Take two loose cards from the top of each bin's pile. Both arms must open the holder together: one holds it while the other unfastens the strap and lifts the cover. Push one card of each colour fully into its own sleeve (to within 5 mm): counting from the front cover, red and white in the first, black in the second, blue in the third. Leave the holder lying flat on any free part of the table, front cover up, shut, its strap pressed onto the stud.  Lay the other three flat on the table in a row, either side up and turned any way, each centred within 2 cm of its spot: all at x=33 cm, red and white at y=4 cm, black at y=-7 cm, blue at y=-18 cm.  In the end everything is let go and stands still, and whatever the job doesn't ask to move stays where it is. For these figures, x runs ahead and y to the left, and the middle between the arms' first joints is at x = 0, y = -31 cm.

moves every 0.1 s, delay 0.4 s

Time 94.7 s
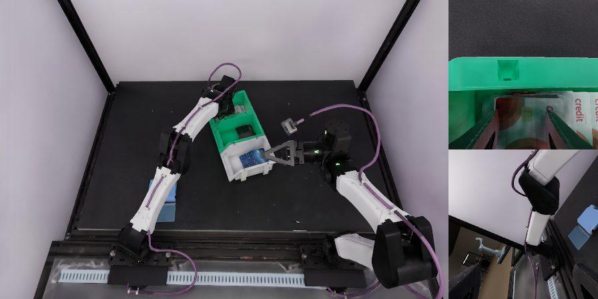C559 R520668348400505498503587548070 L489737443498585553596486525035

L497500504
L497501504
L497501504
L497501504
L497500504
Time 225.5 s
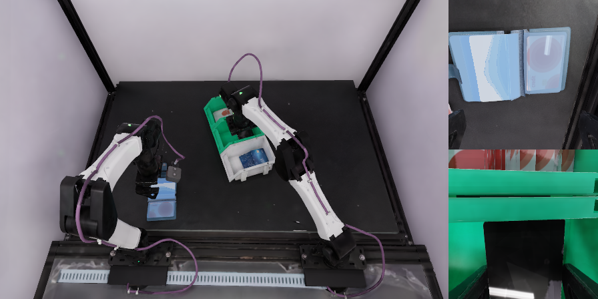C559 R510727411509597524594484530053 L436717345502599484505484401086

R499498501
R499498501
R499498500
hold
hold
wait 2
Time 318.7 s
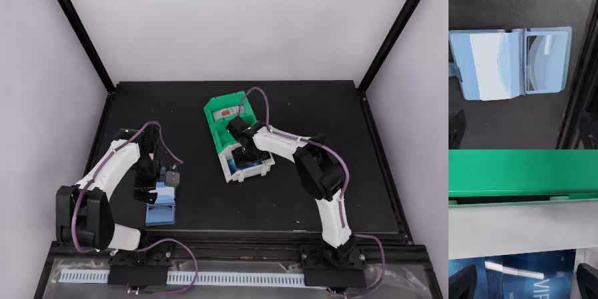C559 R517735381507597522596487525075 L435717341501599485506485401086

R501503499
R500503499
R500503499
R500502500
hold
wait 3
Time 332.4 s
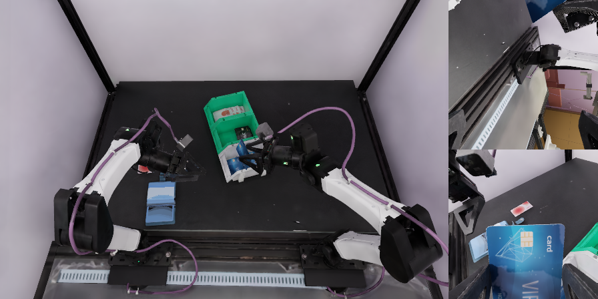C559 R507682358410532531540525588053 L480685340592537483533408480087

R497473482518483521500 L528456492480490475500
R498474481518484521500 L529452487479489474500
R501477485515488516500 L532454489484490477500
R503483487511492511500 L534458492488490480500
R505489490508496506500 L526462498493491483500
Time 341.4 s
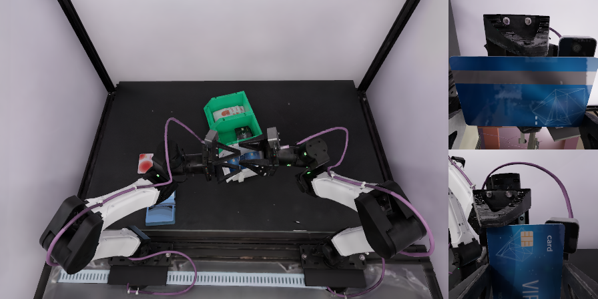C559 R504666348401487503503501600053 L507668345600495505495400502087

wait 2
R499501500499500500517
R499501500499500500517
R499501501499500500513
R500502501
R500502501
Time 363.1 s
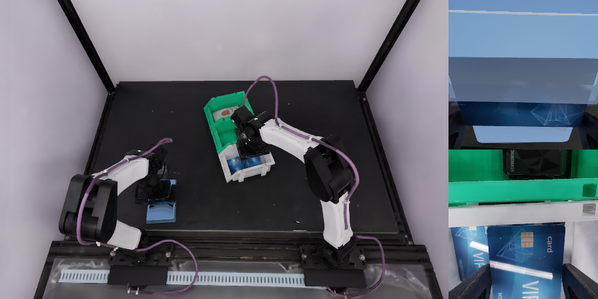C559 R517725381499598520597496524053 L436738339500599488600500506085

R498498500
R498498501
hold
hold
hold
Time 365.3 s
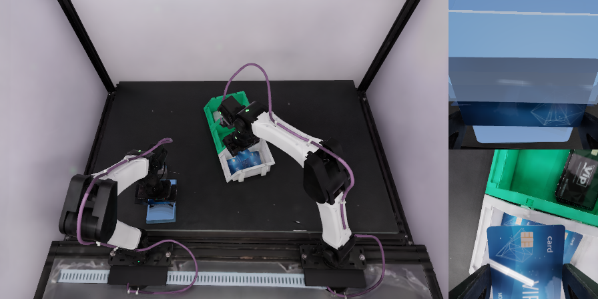C559 R503712380491597521583495555053 L436738339500599488600501506085

R465529493495469499500 L500496500
R466530491495468499500 L500492500
R466531491494468499500 L500488504502500500500
R468532489494468498500 L500485509504500500500
R470532489494468498500 L499483524511500500500
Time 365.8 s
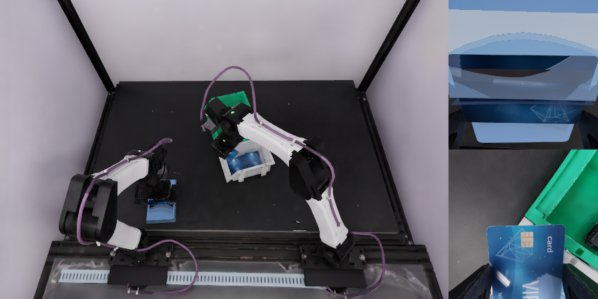C559 R490715380484597519561494579053 L436738339500599488600501506086

R472533487494468498500 L498482537516500500500
R475539486493473498500 L498486532514523499500
R478544486492477497500 L497490526512545498500
R485549487492484497500 L497493518509559498500
R491550488492489497500 L497494515507561498500
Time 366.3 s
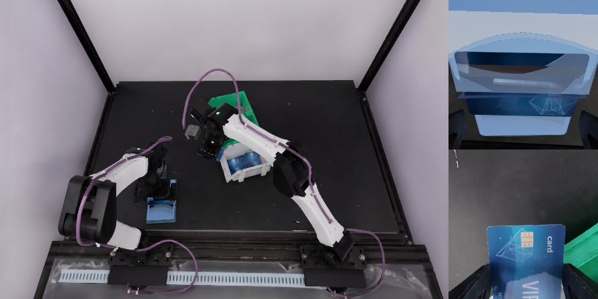C559 R477719380479597514531493595053 L436736340500599489600501506086

R496547489493493498500 L498494514507555498500
R497540492494495499500 L498494514507542498500
R496540493494496500500 L498494514507545498500
R495536493494497500500 L498494514507547498500
R495537493494497500500 L499494514507550498500
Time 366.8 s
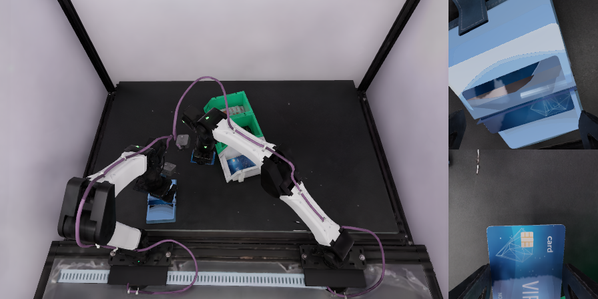C559 R471726379478597509511493599053 L436734343500600494591497459086

R496535492494497500500 L499494513507537499500
R497538491494497499500 L499494513507536499500
R498540491493497499500 L499494513507538498500
R497539491493497499500 L500494513506543498500
R497538492494497499500 L500494513506540498500
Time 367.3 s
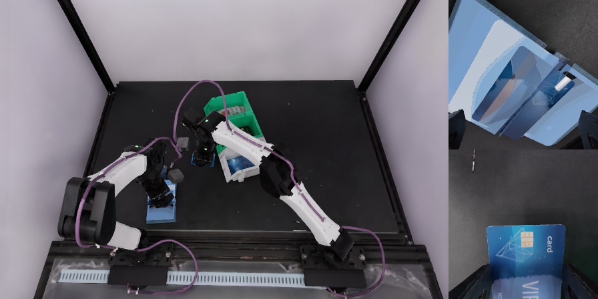C559 R470730379478597509510493599053 L436734343500600493557494418086

R498537491493497499500 L500494513506528498500
R499535490493497499500 L500494513506517499500
R499533490493497499500 L500494512506509499500
R500533490493497499500 L500494513506505499500
R500531490493497499500 L500494512506503499500
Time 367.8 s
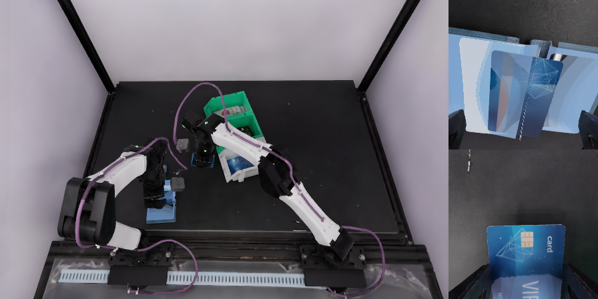C559 R470733379478597509510493599053 L436734343500600493517493402086

R500528491494497499500 L500494512506502499500
R500519494496498499500 L500495511506501499500
R499507497 L500496509504500499500
R499503498 L500498505
R500503499 L500500502
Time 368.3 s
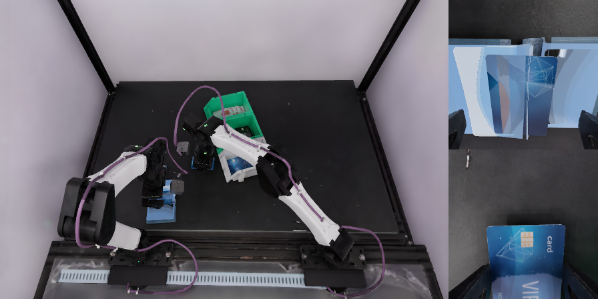C559 R470738378478597506509496600053 L436733343500600494506494400086

R500503498
R500503498 L500501498
R501503498 L500501498
R501503499 L500501498
R501503499 L500501498
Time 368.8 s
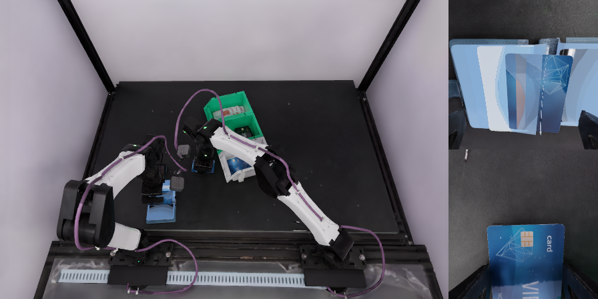C559 R470740377478598504508498600053 L436732346501600499506499400086

R501503499 L500501498
R501503499 L500501498
R501503499 L500501498
R501503499 L500501498
R501503499
R501503499 L500501498
R501503499 L500501498
R501503499 L500501498
R501503499
R501503499
R501503499499500499514
R501503499499500499508
R502503499
R503503501
R504503500
R504503500
R504503500
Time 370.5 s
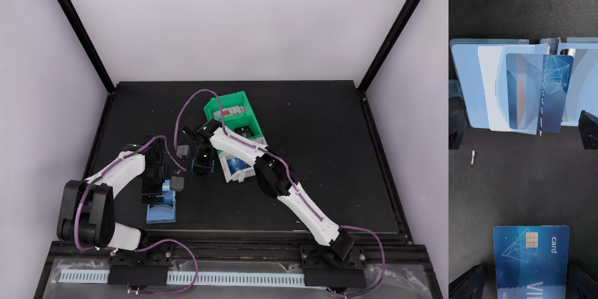C559 R469740376477597503507499600063 L436732346501600499506499400086

R504503500
R504503500
R504494500
R504486500
R508471499
R511457499
R513447499
R513440497506497503488
R514439493510494505488
R514441489515490507493
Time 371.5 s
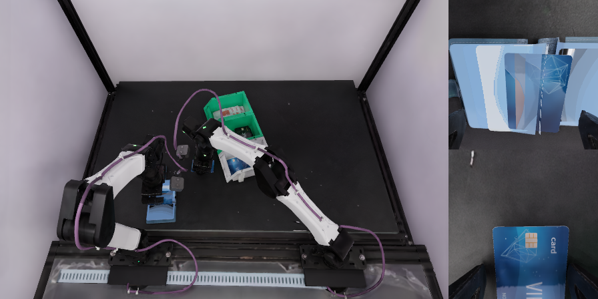C559 R469740376479598502507500600061 L436732346501600499506498400086

R504433495522487513500
R495435498528484516500
R492442498530482516500
R492448498530482516500
R493451499530483516500
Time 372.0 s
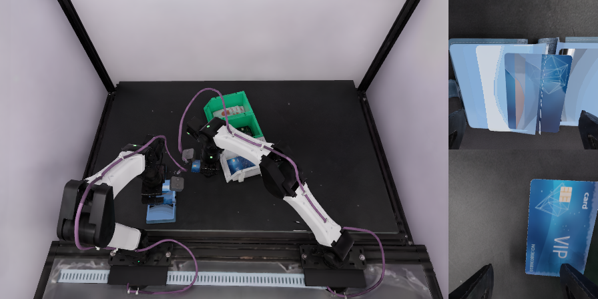C559 R477734369484599498501502600050 L436732346501600499506498400086

R493450500531483516500
R492447500531484517500
R491445499531483517500
R492445498531483517500
R493446498530484517500
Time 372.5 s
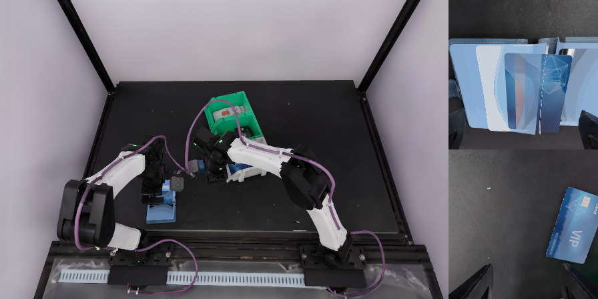C559 R480727360472595512479482596050 L436732346501600499506498400086

R494447497530484517500
R494448497530484517500
R494448495530484517500
R493447495529484517500
R493447494529485518500
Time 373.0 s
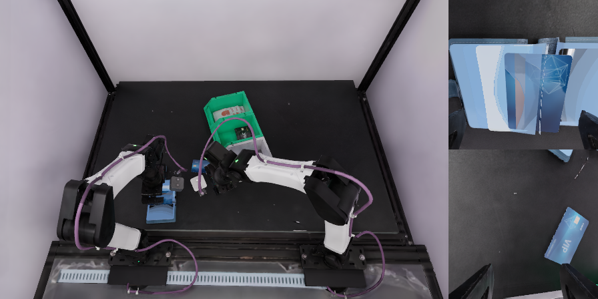C559 R482722352457587524461458582050 L436732346501600499506498400086

R493448494529485518500 L500503500501500500500
R494450493528485518500 L500506500
R493453494528485518500 L499509500
R492455495528484518500 L500509504504500500500
R489465491524487517500 L500509507505500500500
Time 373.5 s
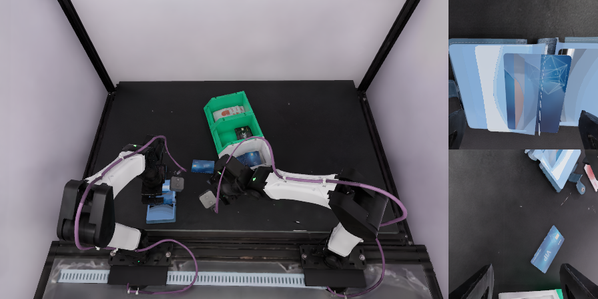C559 R483718344442576531449437559050 L436732346501600498506498400086

R486473487521489516500 L500508508506500500500
R483480489515493515500 L501506510506500500500
R483482496512497514500 L501504510506500500500
R484483505509501513500 L501502510505500500500
R486486507508503511500 L500501509505501500500
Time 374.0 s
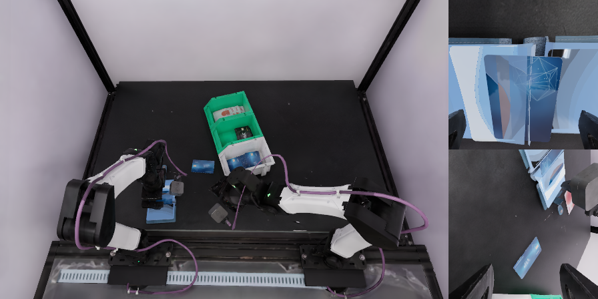C559 R485717338430563533445423532050 L435736343501600496506496400086

R489486507507504510500 L500501508504501500500
R489483508507504510500 L500501507504500500500
R490481509506505510500 L500501508504500500500
R491481510505505509500 L500500508504500500500
R492482509505505509500 L500500508504500500500
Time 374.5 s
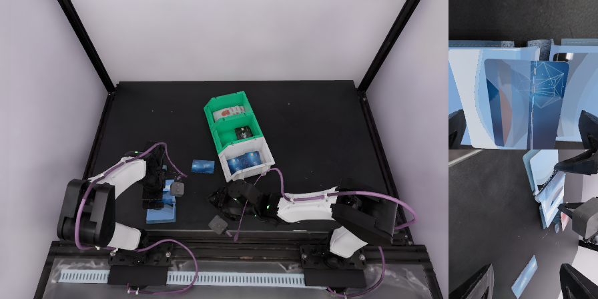C559 R482722333425558530446419523050 L435738343501600498506498400086

R492484508505505509500 L500500507504500500500
R493483508504505508500 L500500507503500500500
R493480509504505508500 L500500506503500501500
R493475511504505509500 L500499505
R493474511504505509500 L500499504
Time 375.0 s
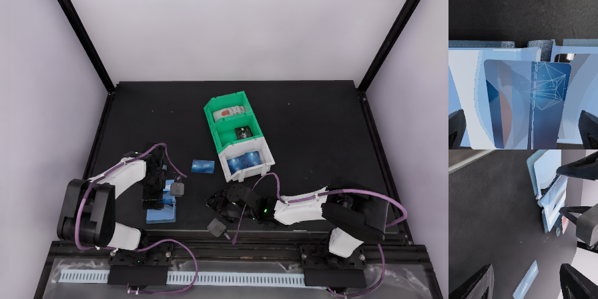C559 R480725332424557531447418521050 L435738344501600499506499400086

R494475511504505509500 L500499502
R494476511504505508500
R495477509503504508500
R496480507502503506500
R497483505502502505500
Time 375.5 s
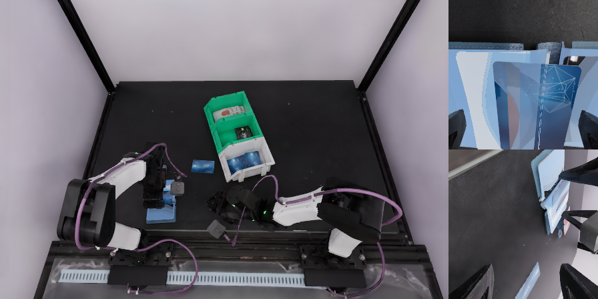C559 R480726332424556531448417521050 L435738345501600501506501400086

R497487504501502504500
R498493503
R499498501
hold
hold
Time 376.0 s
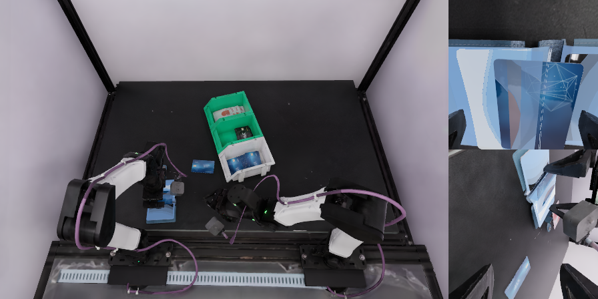C559 R479721334422551535453414520050 L435738345500600502506502400086

L500502501
L500504501
L500505501
L500507500
L500507499
L500506498
L499505496
L499505496
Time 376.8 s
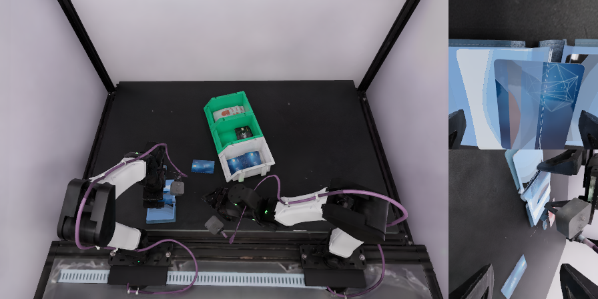C559 R479720334421550536454413521050 L435739345500600502507502400087

L499505495
L499505495
L499505495
L499503497
hold
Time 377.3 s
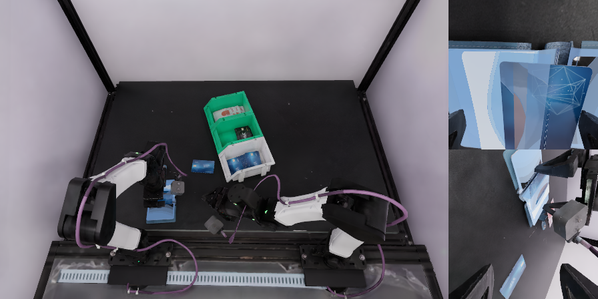C559 R478720334421550536455413520050 L435739346500600503507503400087

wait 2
L500501500500501500492
L500500502500501500492
L500500503500501500487
L500500503499501499492
L500500504499501499486
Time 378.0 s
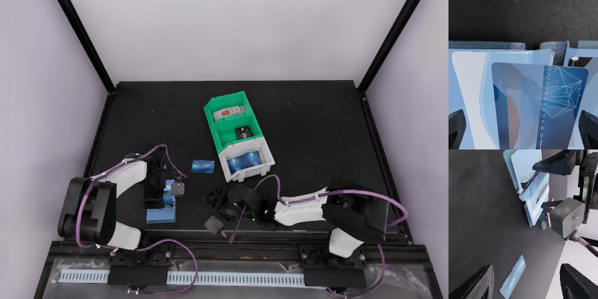C559 R478720334421550536455413520050 L435740345500600502507502400086

L501500503499501499490
L501499502498501499485
L501499500498501499491
L501499499497501499494
L501500497497501499500
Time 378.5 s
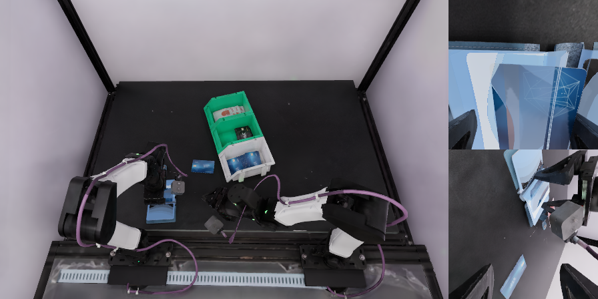C559 R478720334421550536455413521050 L435740348500600505507505400066

L501499497497501499500
L501499497497501499500
L501499497497501499500
L501499497497501499500
L501499497497501499500
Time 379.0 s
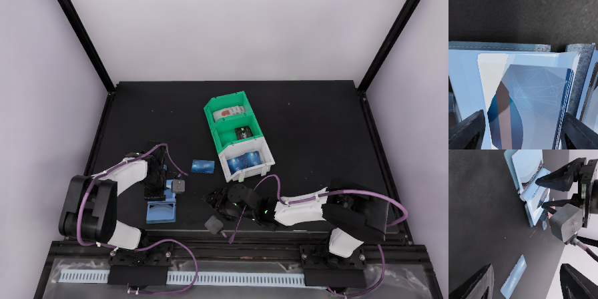C559 R478720334421550536454413521050 L435740349499600507506507400056

L501499497497501499500
L501499497497501499500
L501499497497501499500
L501494497497501499500
L501489497497501499500
L501484497497501499500
L501479497497501499500
L503475500
L506471504500500498500
R486505499 L511471508
R472510497 L514473509502498498500
R459516495 L517475509502498498500
R468518494 L514479508502497498500
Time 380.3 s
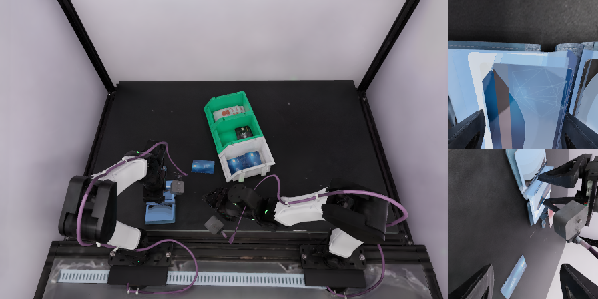C559 R478720334421550536454413521050 L434738347499600502506502400056

R469518496 L509483507502497498500
R467514498 L505486506502497498500
R459514498501502502500 L504487506502498498500
R467514497 L504487506502498498500
R473512499 L505487507502499498500
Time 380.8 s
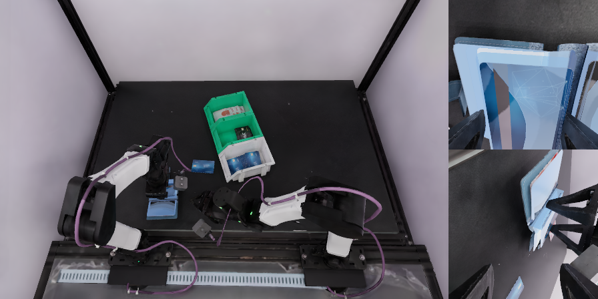C559 R468724332421551534453414520050 L438733348499600502506502400056

R477509503 L504488506502499498500
R476507504 L504492504
R482509502 L503496501
R487512500 L502498500
R491514500499502497500 L501498500
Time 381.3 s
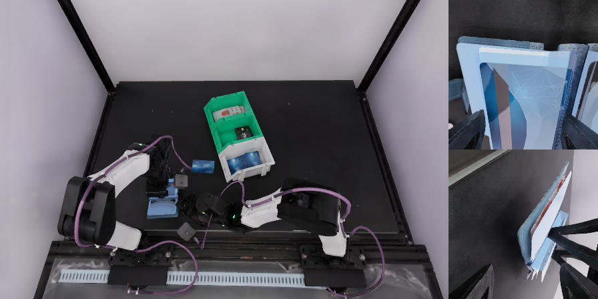C559 R455727331421550534453414519050 L438732349499600502508502400056

R491514500499502497500 L501499501
R492514500499502497500
R493515500499501497500
R494515500499501497500
R494515500499501497500
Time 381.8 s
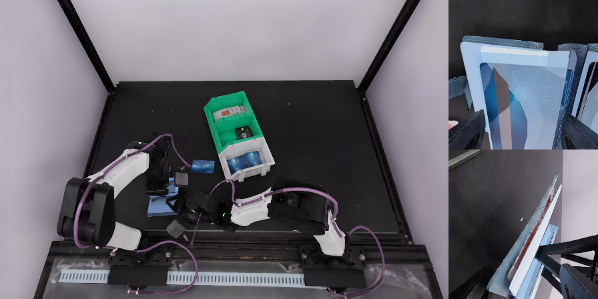C559 R447726333419547535456412519050 L439730349500600503509503400056

R496515499499501497500
R498514499499501497500
R501514498499501497500
R502514498499501497500
R502514498499501497500
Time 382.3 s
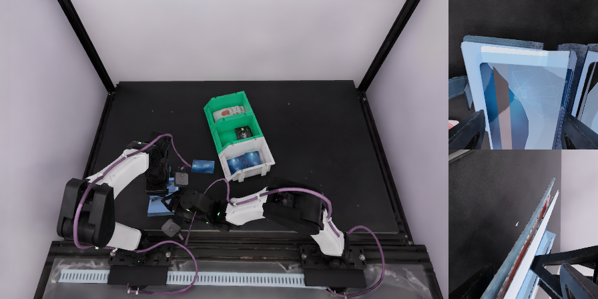C559 R444726334419547535456412519050 L439730349500600503509503400056

R502514498499501497500
R502513498499501497500
R501508498
R500503499
hold
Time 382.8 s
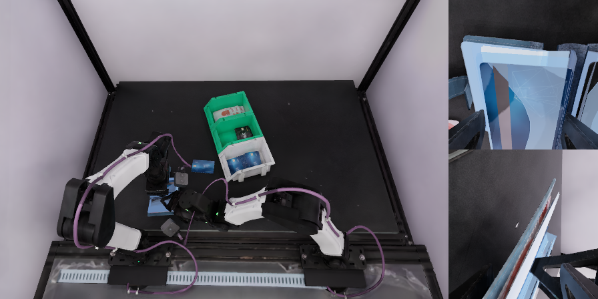C559 R443727334420548535456412519050 L439730349500600503509503400056

R499498501
hold
hold
hold
hold
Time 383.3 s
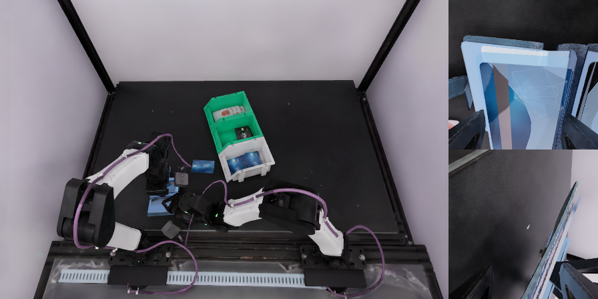C559 R444730334421550536454414520050 L439730349500600503509503400056

L500505500
R500498501 L500511500
R500498501 L500516499
R500497501 L499521497
R500497501 L498524494
R500496502 L498526491
R500496502 L498521492498500501513
R500496502 L498516492498500501513
R500495502 L497502496496500501509
R500494502 L496492498493500501500
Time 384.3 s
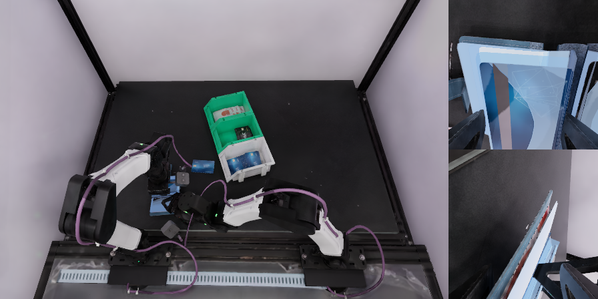C559 R444730334421551536454414520050 L440733351501600505509505400056

R499494502 L495486510491500501519
R499494502 L495481521490500500519
R499488506 L492486527488500500512
R498482509 L490492527487500500500
R497479509 L491497519487501501500
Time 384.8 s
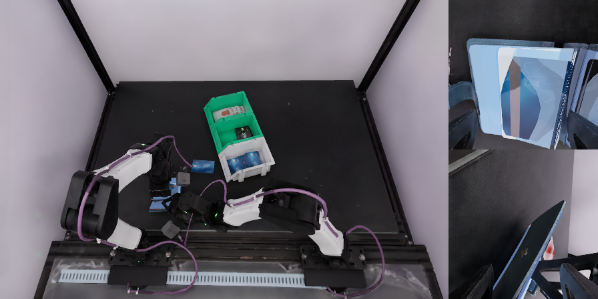C559 R444730334422551536453414520050 L440734353501600505508505400071

R497475512 L491497519487501500500
R497473515 L491495520487501500500
R498473515 L491495519488501500500
R497473518501499502500 L491499507489500500500
R497474520501500501500 L493502491490501500500
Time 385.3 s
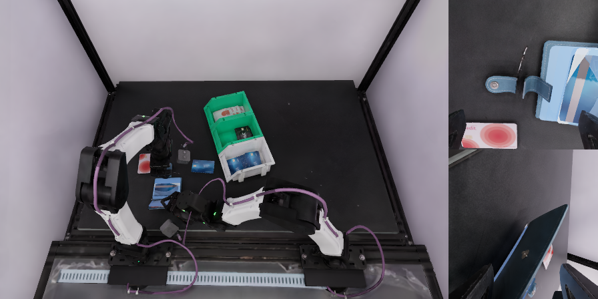C559 R443729335422552536453414521050 L440728370502600500509499400086

R498478524501504501500 L493503483491500500500
R499482527501508500500 L494503484492500500500
R503494527500513500485 L494503487494500500500
R506505527500517499485 L494503488494500500500
R510518525499521498490 L494503490495500500500
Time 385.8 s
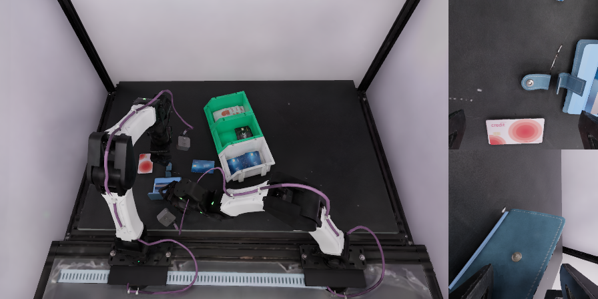C559 R442722342423550539455414522050 L439726380502600494508494401086

R512529524498523497500 L496503492496500500500
R513536515498523496484 L498504495
R514536508498521496485 L500504496
R514531500499519497477 L500504498
R511527492499516498486 L500503498
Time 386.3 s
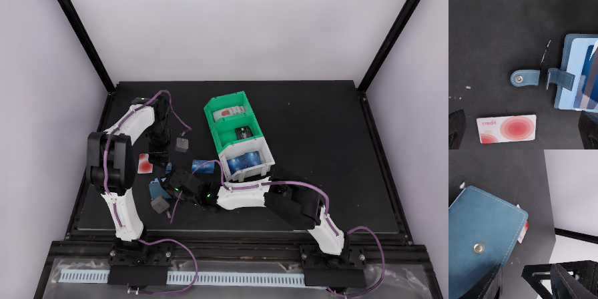C559 R440717352428547551462412527035 L438725377502599490508490401086

R508522492499512499493 L500502498
R508523494499508498500 L500502498
R509524497499506498500 L500501499
R509524497500504498500
R508525495500503498500
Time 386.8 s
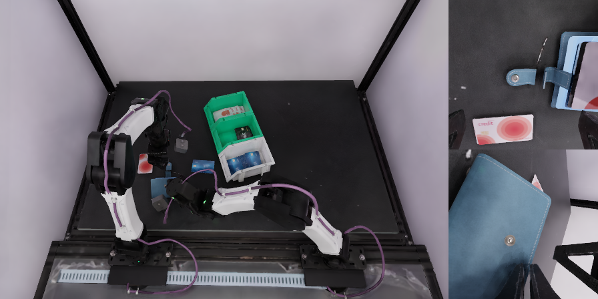C559 R444725354441549565467413536004 L438726376502599488508488401086

R508525494
R508526492499501497500
R509527492499501497500
R508526492499501497500
R508525493500501497500
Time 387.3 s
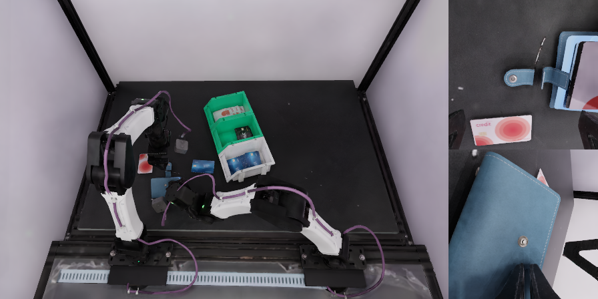C559 R445728354445548568470412537004 L438726376502599488508488401086

R508522493500500497500
R508520494500500497500
R508518494500500497500
R507517495500500497500
R507517495500500497500
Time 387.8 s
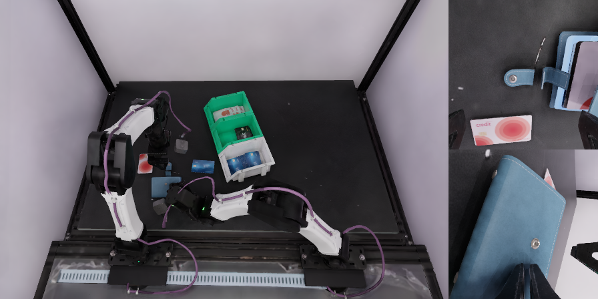C559 R445731353445548568470412538004 L438726376502599488508488401086

R506516495499500497500
R504512496499500497500
R503507498
R502506499
R502503500
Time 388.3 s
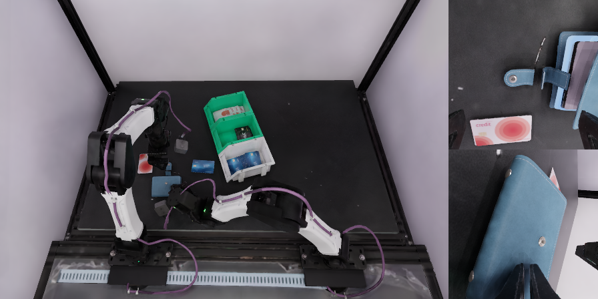C559 R446733353445548568470412537004 L438726376502599488508488401086

R501502500
hold
hold
hold
R501501502 L503509500493501500484
